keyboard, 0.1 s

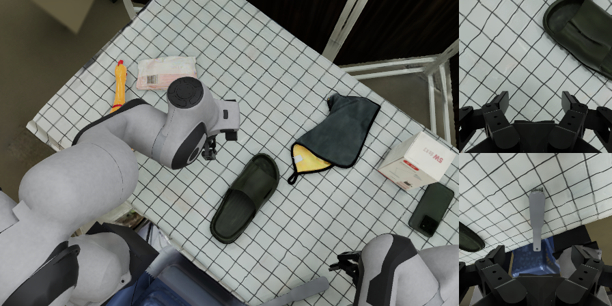R 257 1060 -93, -50 85 -19, 36 0 -93, 85. L -44 1110 275, 12 99 -3, 2 -3 -100, 70. Camera 1237, 0 98 21, 100 0 0

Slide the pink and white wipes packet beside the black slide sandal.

R> x1 L> a12 w22 i1 e7 z11
